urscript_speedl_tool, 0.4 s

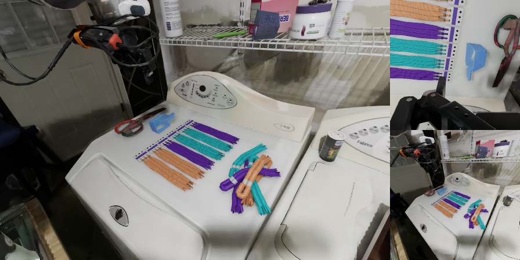R -187 195 573, 5 97 23, -85 -8 52, 87. Camera 446, -5 57 82, 100 8 0

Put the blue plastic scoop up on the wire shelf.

speedl(in_tool([-0.035, 0.113, 0.205, 0.42, -0.18, -0.07]), a=5)
rq_move(1)
